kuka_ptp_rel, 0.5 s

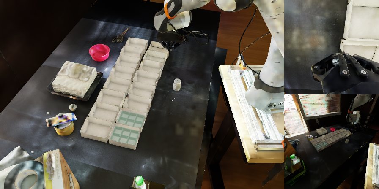R joints -3 41 -39 -120 42 144 36, 405 -385 24, -3 2 -100, 96 -27 -4, 2. Camera 580 717 916, -1 -65 -76, -100 1 0

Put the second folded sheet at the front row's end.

PTP_REL {A1 0.07, A2 -0.06, A3 0.02, A4 -0.13, A5 0.46, A6 0.18, A7 -0.65}
GRIP(0.0)
